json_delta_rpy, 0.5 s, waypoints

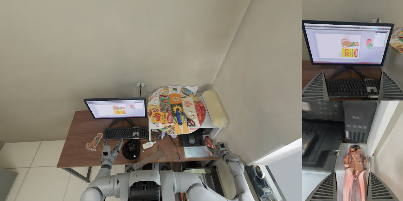R 371 -610 72, 65 2 -76, 6 -100 3, 72. L 364 247 328, 93 -3 -37, -2 -100 3, 119. Camera -126 -26 1398, 63 -3 -77, -5 -100 -1

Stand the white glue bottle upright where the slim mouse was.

{"right": {"position": {"x": -33.4, "y": 64.2, "z": 8.1}, "rotation": {"roll": -5.7, "pitch": 3.0, "yaw": 13.0}, "grip": 0.48}}
